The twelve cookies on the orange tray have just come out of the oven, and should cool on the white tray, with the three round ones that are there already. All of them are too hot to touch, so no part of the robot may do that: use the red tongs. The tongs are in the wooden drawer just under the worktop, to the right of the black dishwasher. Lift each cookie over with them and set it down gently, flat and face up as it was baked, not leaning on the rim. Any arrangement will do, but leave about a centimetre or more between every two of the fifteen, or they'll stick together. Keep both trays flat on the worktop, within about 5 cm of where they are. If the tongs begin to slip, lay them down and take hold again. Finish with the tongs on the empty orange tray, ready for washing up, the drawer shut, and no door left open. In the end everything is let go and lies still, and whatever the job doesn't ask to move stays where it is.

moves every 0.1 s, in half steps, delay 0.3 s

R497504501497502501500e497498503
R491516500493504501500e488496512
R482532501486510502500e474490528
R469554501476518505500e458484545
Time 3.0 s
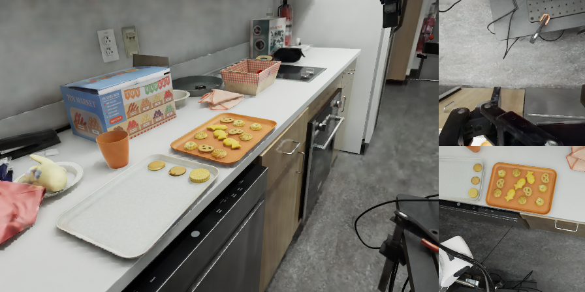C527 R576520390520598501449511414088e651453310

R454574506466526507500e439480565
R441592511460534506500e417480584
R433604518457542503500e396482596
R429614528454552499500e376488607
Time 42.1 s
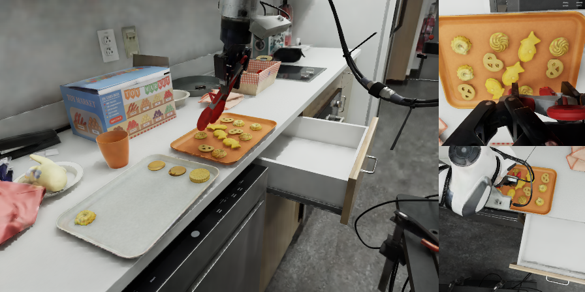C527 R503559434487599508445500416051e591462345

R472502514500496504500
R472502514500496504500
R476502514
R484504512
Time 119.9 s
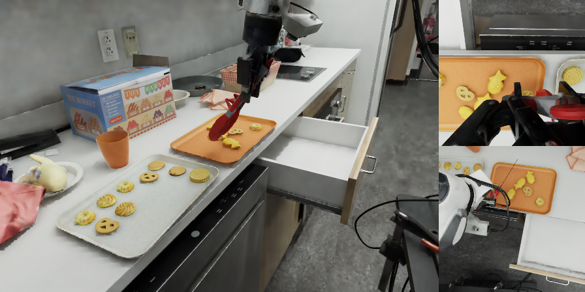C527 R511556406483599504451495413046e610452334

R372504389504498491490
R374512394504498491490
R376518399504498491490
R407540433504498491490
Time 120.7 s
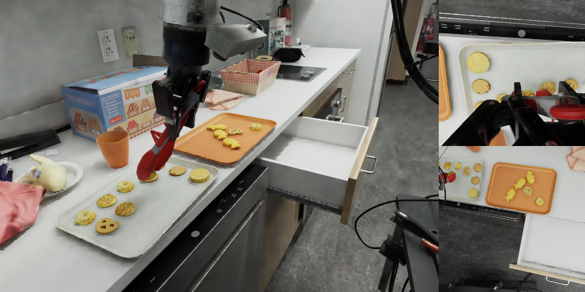C527 R477557367483598502456494410046e596456329

R483536514
R485524513
R486518511
R489512510
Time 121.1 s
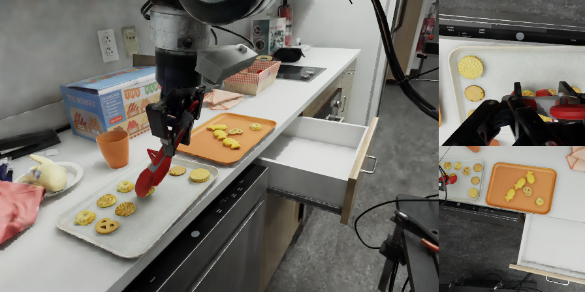C527 R476565366485599502456496410046e591458329

R489510510
R490510509
R490510509
R490508509
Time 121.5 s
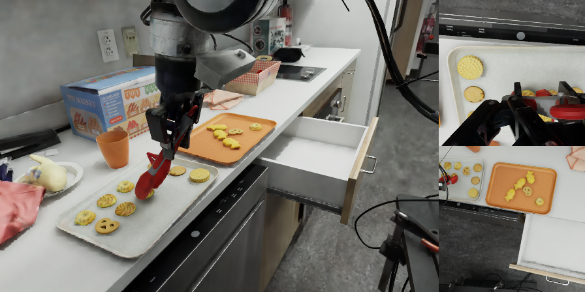C527 R475566367485599503456496410046e590459329

R490506509
R493502506
R495500502
hold
hold
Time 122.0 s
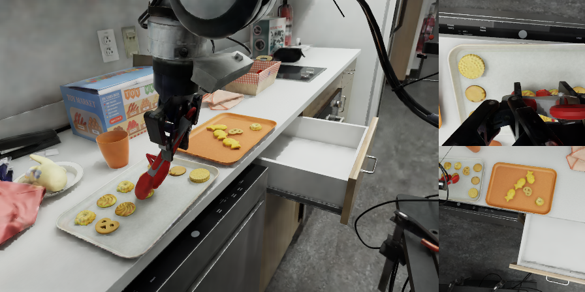C527 R474567368486599504455497411046e589459329

R504498500
R504498500
R505500498
R505500498
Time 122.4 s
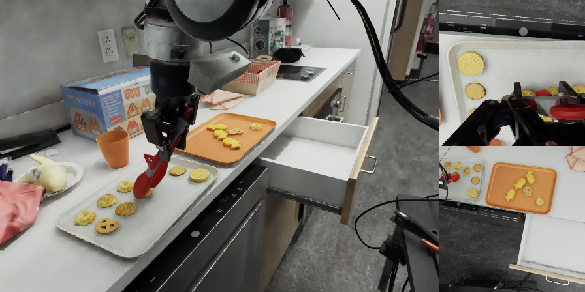C527 R473567368486599505455498411046e588460329

R505500498
R505500498
R505500498
R505500498
R505500498
R505500498
R505500498
R503498497
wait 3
R503498499498500499514
R503498499498500499506
R501484498500500500506
R500470500
R505446509499496502500
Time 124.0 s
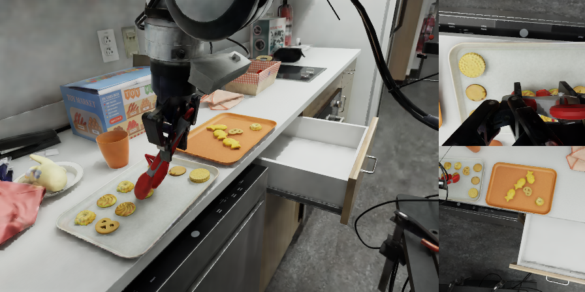C527 R474568368487599505455498411050e588460329

R509428515500492500500
R536436562500486500500
R563454604500482500500
R586478643500480500500
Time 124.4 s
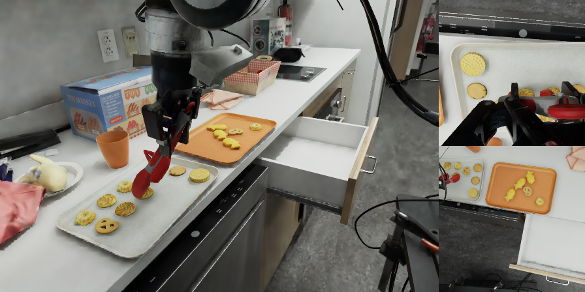C527 R474563368486599504456498410052e590459329

R600498656499478502500
R604508651497476501500
R601510643497476503500
R596508639496476505500
